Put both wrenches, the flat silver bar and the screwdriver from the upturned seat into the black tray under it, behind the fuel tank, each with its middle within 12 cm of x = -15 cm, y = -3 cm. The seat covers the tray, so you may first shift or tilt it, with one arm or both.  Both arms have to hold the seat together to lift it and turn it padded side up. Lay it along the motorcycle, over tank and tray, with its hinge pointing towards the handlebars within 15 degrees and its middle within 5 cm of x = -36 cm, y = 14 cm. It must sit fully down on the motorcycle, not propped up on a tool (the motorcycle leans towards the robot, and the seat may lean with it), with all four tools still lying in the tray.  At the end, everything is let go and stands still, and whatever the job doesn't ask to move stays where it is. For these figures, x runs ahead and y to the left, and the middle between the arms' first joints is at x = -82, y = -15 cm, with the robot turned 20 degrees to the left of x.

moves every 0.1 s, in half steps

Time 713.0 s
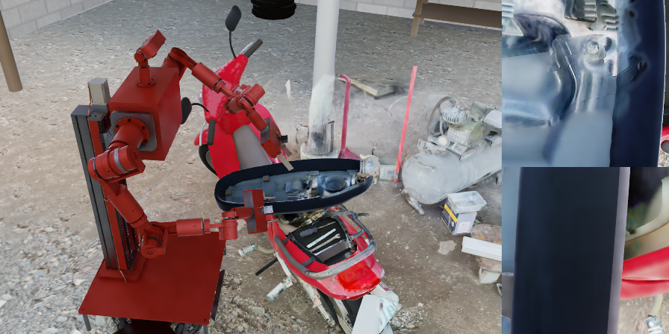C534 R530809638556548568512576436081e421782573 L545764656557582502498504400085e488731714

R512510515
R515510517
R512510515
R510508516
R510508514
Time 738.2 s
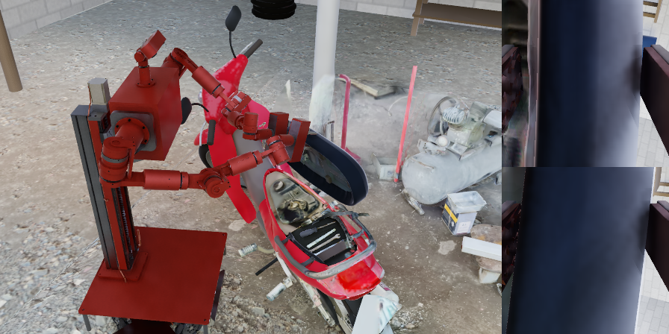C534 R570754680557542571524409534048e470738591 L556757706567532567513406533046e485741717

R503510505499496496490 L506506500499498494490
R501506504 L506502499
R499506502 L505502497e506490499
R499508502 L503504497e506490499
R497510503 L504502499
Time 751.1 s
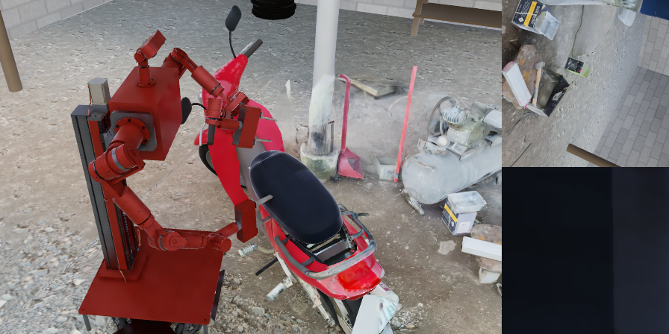C534 R527819653576502565495400508093e426782564 L529749693576542550523411539080e484740716

R475510482
R475506484
R475504484e467508486
R475506484e467506486
R475506484
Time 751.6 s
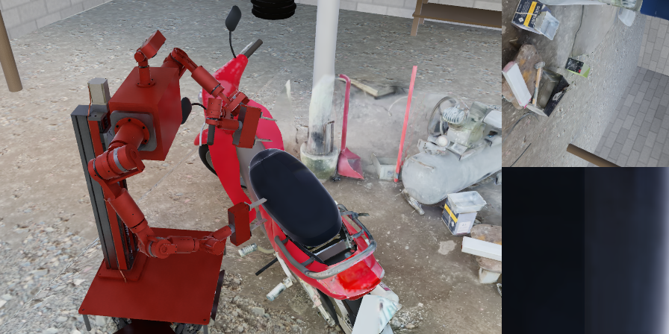C534 R521820649576502566495400508093e419783559 L529749693576542550523411539080e484740716

R478504485
R485504491
R488500493
R483492490
R480490487
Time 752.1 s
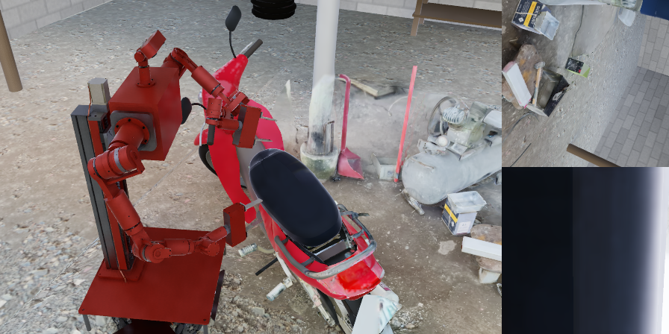C534 R517818646575502566495400508093e414784554 L529749693576542550523411539080e484740716

R480490485
R480490487
R478490487
R478490487
R482492488
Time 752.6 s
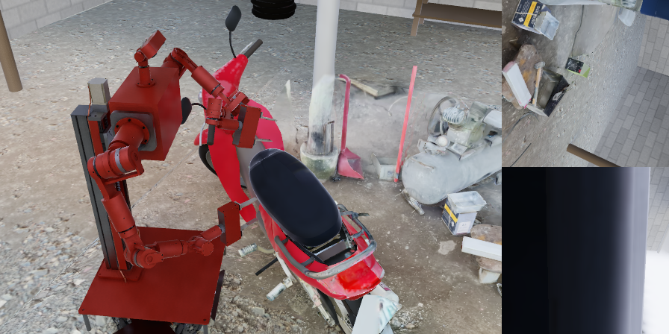C534 R512813643576502566495400509093e409784549 L529749693576542550523411539080e484740716

R492498494
R497504497
R498506500
R498506500
R498504500
R498504500
hold
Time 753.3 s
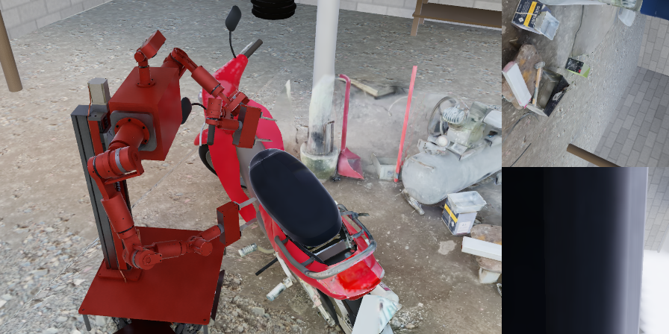C534 R511813642576502565495401509093e409784548 L529749693576542550523411539080e484740716

hold
hold
hold
hold
hold
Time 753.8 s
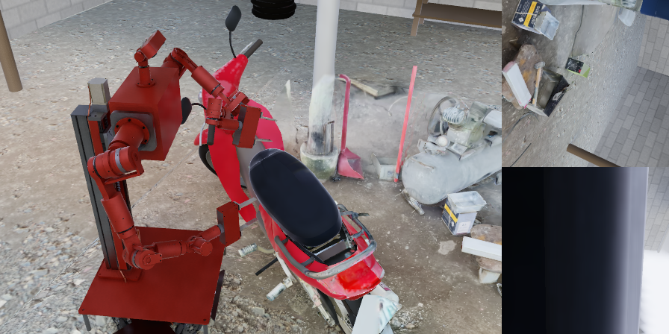C534 R511813642576503565495401509093e409784548 L529749693576542550523411539080e484740716

hold
hold
hold
hold
hold
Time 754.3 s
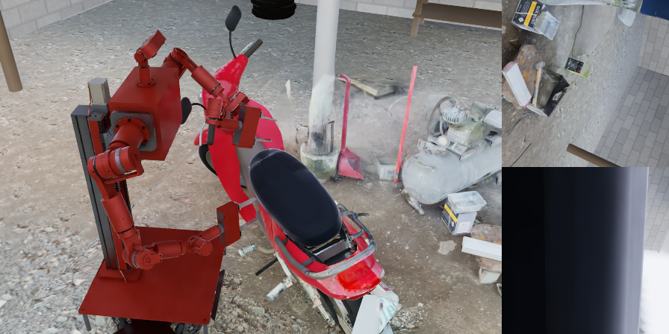C534 R511813642576503565495401509093e409784548 L529749693576542550523411539080e484740716

done
